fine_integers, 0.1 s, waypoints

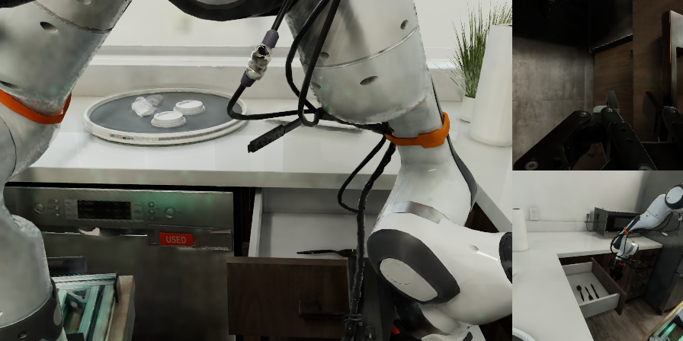R 92 -469 101, 55 30 -78, 83 -15 53, 28. Camera -494 -238 667, 91 -11 -40, -12 -99 0
9231,-46905,10080,20491,19307,9573,2777

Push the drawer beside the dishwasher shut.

14897,-49368,9675,20514,19318,9641,2764
